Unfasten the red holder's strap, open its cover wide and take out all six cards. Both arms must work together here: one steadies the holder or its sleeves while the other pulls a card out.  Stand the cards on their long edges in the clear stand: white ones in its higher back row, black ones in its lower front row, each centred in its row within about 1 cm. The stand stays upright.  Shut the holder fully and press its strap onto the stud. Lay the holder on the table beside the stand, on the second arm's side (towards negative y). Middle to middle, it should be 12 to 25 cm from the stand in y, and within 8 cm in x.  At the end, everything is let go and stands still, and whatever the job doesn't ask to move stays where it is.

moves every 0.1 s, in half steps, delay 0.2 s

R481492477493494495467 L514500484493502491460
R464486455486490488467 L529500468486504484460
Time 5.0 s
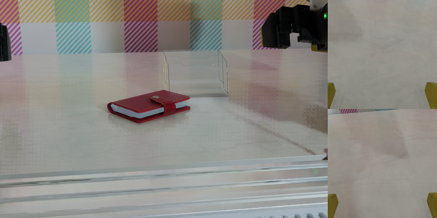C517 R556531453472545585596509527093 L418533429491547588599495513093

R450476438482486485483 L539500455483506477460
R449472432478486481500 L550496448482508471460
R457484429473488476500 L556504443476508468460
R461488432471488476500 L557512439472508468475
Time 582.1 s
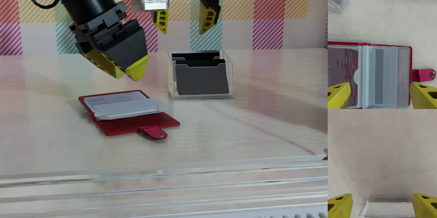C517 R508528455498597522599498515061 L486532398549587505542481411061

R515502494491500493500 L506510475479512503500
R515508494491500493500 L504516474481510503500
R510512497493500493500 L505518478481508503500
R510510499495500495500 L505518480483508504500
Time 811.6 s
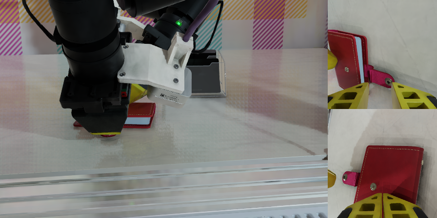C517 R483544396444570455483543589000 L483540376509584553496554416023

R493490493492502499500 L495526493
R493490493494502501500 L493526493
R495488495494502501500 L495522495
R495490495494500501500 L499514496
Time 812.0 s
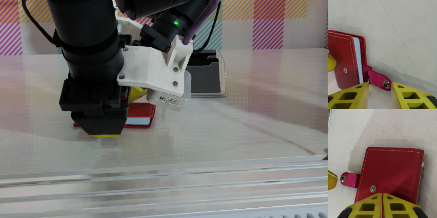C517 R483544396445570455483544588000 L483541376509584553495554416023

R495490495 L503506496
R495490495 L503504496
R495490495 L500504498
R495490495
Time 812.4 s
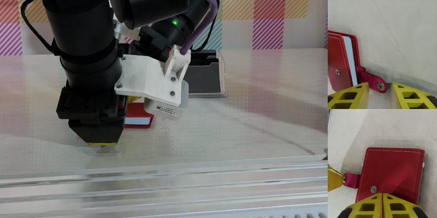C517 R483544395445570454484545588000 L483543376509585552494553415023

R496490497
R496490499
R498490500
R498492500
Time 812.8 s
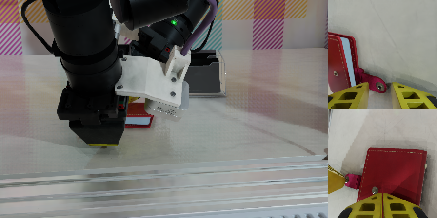C517 R482544395446570454484545588000 L483543376509585552494552415023

R498492502
R498494502
R499496504
R499496504
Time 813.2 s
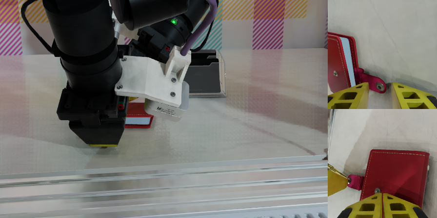C517 R482544394445569453483546587000 L483543376509585552494552415023

R499496504
R499498504
R499498504
hold
R497502504
R494508503
R494514501
R496518501
R496524499
R496528497
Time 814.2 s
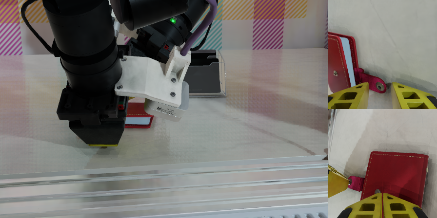C517 R482544395445569453483547587000 L483543376509585552494552415023

R497528495
R499530492
R501532490
R502534488
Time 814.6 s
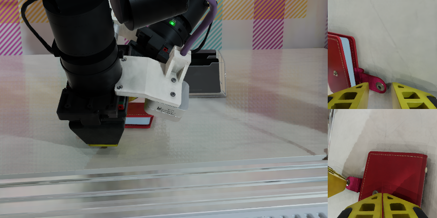C517 R481544395444568453484547587000 L483543376509585552494552415023

R504534488 L500500502
R504534488 L499500504
R506534489 L499500508
R506534489 L501500508
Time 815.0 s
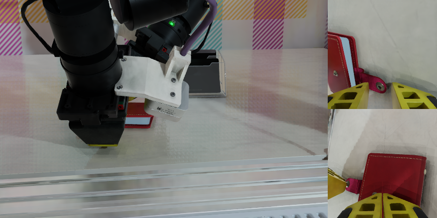C517 R481544395444568453484547587000 L483543376509585552494552415023

R506534489 L503500508
R506534489 L505500509
R506534487 L507500507
R506534489 L507500505
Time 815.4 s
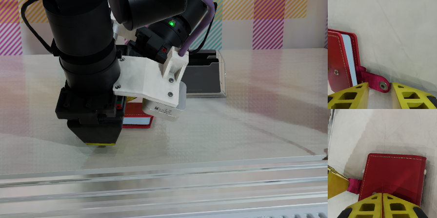C517 R481544395444568453484547587000 L482543377508585552494552415023

R506534489 L507500505
R506534489 L508500503
R506534489 L507500505
R506534489 L507500505
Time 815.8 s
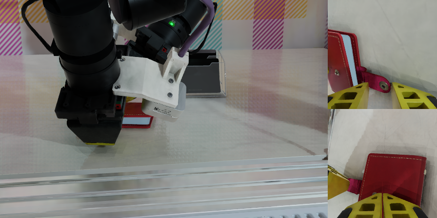C517 R481544395444568453484547587000 L482543377508585552493552415023

R506534489 L507500505
R506534489 L507500505
R506536489509496493500 L507500505
R505536491518494490500 L507500505
R505536491524492487500 L507500505
R505538493532492484500 L508500503
R507538495539490483500 L508500503
R506538497541490481500 L507500505
R508538499541490481500 L507500505
R510538501541490481500 L508500503
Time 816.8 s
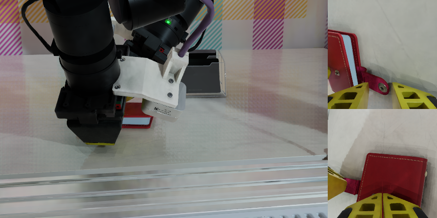C517 R480545395447574458483539590000 L482543377508585552493552415023

R512538502534492485500 L508500501
R512538504528492488500 L508500499
R512536504522494489500 L508500499
R514536504519494491500 L508500499
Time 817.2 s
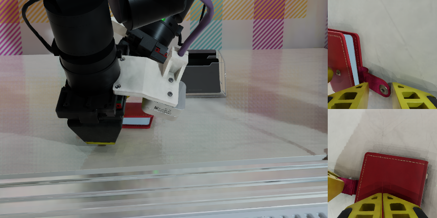C517 R480545394451580464482531593000 L482543378508585552494552415023

R512534502519494491500 L506500499
R512536502519494491500 L506500499
R512534502519494491500 L506500499
R512534502519494491500 L504500499
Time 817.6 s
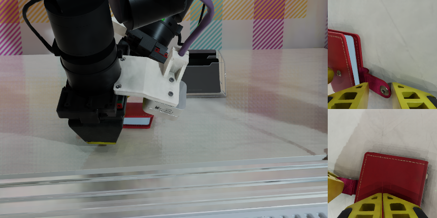C517 R480545394452580465482531594000 L482543378508585552494553415023

R512534502517494492500 L503498505
R512534502517494492500 L505496511
R512536502517494492500 L504494513
R512536502519494491500 L504494515
R512536502519494491500 L504490513
R512536502518494490500 L506488513
R512534502517494492500 L506482515
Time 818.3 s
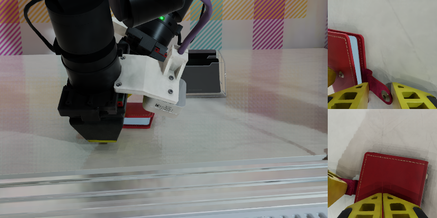C517 R480545394452580465482531594000 L482543380508585552494552415023

R512534502517494492500 L508478515
R512536502517494492500 L508472515
R512536502518494490500 L510468516
R512536504519494491500 L508466515
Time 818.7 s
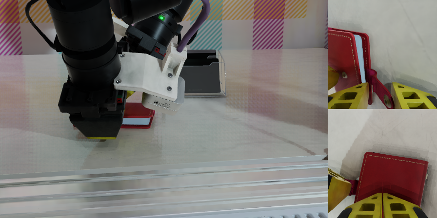C517 R480545394452580465482531594000 L482543382508586551494551414023

R512536502519494491500 L506464515
R512534502517494492500 L505468511
R512536502517494492500 L503472506
R512534502517494492500 L504474503
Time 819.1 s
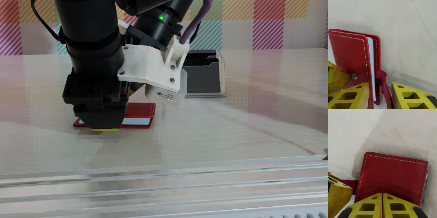C517 R480545394452580465482531594000 L483541384508586551494551414023

R512536502518494490500 L506474503
R512536502518494490500 L506474503
R512536502519494491500 L505474505
R512534502517494492500 L505474505
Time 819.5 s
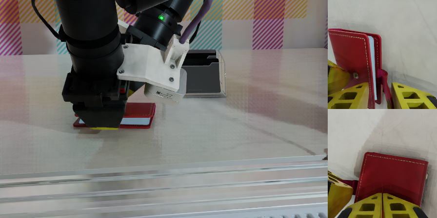C517 R480545394452580465482531594000 L482541384507586550493551414023

R512534502517494492500 L506480503
R512534502517494492500 L504488503
R512536502518494490500 L500496500
R512536502518494490500
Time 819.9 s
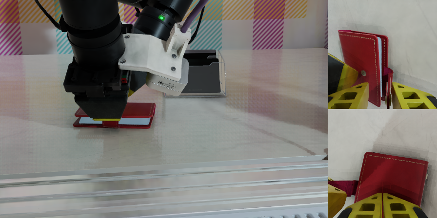C517 R480545394452580465482531594000 L483538384509586551494552415023

R512536502518494490500
R512536502517494492500
R512524502517494492500
R510512501517494492500
R512502504517496494500
R511490506516496498500
R527484512511500510500
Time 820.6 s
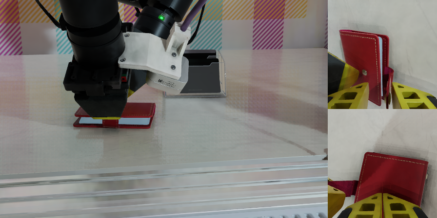C517 R480545394452580465482530594000 L483538384509586551494552415023

R542478516503504521500
R552480515500506528500
R551482523499510536500
R531486521501506535500
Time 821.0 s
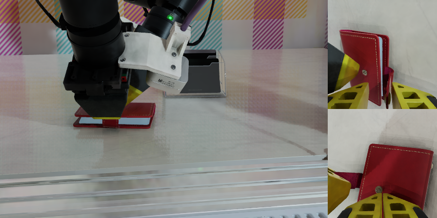C517 R486545394449578464485533593000 L483538384509586551494552415023

R518492513504502531500
R505498511507498523500
R501506506510496516500
R501510506511496510500
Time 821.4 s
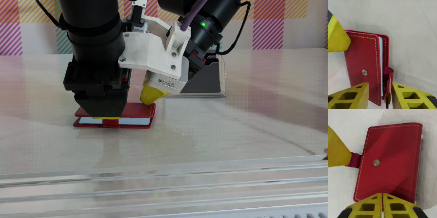C517 R491544396439570463486536592000 L483538384509586551494552415023

R503516506511496508500
R503520505511498508500 L499496506
R506524503509498505500 L499494510
R506522503508498503500 L500490514
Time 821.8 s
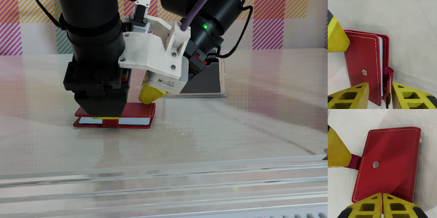C517 R490544396436568463484535592000 L483538384509586551494552415023

R506522503510498501500 L499486520
R506522503510498499500 L503484523
R508522503510498499500 L505486523
R508522503508498499500 L506490515
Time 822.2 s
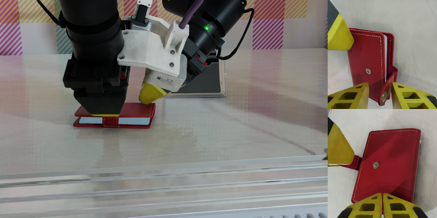C517 R490544396435567463483535592000 L483537386508585552494552415023

R507522505508498499500 L504496513
R508522503508498497500 L506498517
R508522503508498497500 L506500515
R508522503507500495500 L508502517
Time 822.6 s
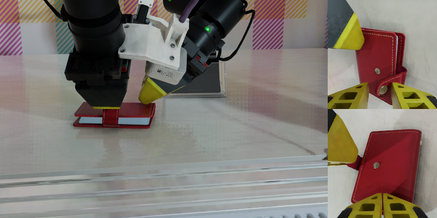C517 R490544396434566463482534592000 L482535388508585552494553415023

R510522503507500495500 L510506518
R508522503507500495500 L510506518
R510522503507500495500 L510506516
R510522503505500493500 L510506514
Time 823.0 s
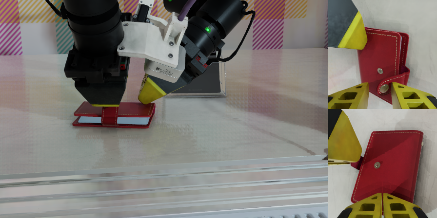C517 R490544396434565463481533593000 L482535389508585552493552415023

R510522503505500493500 L510506512
R510522503505500493500 L511506510
R510522503505500493500 L509506505
R510522503505500493500 L510504503
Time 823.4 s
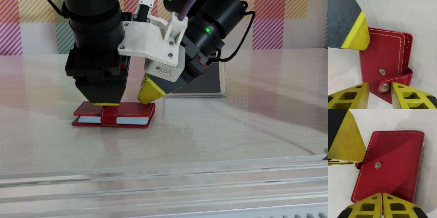C517 R490544396434565463481533593000 L482535390508585551493552415023

R510522503505502493500 L508502501
R510522503505502493500 L508502499
R510522503505502493500 L506500497
R510522503505502493500 L505502497
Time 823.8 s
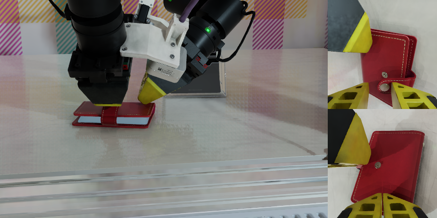C517 R490544396434565463481532593000 L483536391508585552494552415023

R510522503505502493500 L503502496
R510522503505502493500 L501502494
R510522503505502493500 L501502494
R510522503505502493500 L499502496
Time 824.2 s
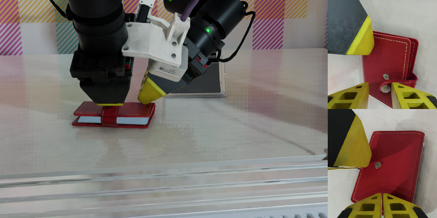C517 R490544396433565463481532593000 L483536392509585552494553415023

R510522503505502493500
R510522503505502493500
R510522503505502493500
R510522503505502493500
R510522503505502491500
R509522505505502491500
R511522506505502491500
R511522506505502491500
R511522506505502491500
R510522503505502491500
R509522505505502491500 L497500504
R509522505505502491500 L497500510496502501500
R511522506505502491500 L496500514494504501500
R511522506505502491500 L498500518494506501500
R511522506505502491500 L498500518494504503500
R509522505505502491500 L498502518495504503500
R510522503505502491500 L498504516495502505500
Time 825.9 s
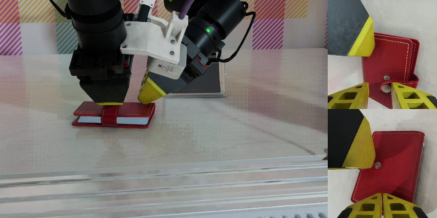C517 R490544396433565463481532593000 L483536393511587549494550413023

R511522506505502491500 L496506512493502505500
R511522506505502491500 L497504510495502505500
R511522506505502491500 L493502505
R510522503505502491500 L492502503499500506500
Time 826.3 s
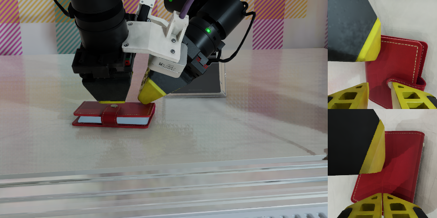C517 R490544396433565463481532593000 L484536395512588546493547412023

R509522505505502491500 L492502503499500506500
R509522505505502491500 L492502503499500506500
R511522506505502491500 L492502503499500506500
R511522506505502491500 L492502501
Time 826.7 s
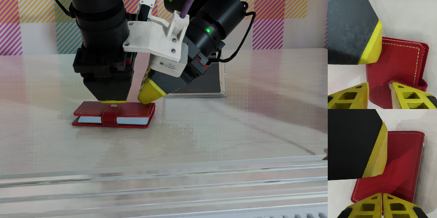C517 R490544396433565463480532593000 L484536395512588546492547412023

R511522506505502491500 L494502499
R509522505505502491500 L494500499
R510522503505502491500
R509522505505502491500
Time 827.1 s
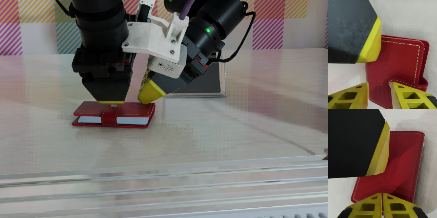C517 R490544396433565463480532593000 L483537395511589545491546412023

R511522506505502491500
R511522506505502491500
R511522506505502491500
R510522503505502491500 L499500504
R509522505505502491500 L499502506
R509522505505502491500 L499506506
R511522506505502491500 L501510504
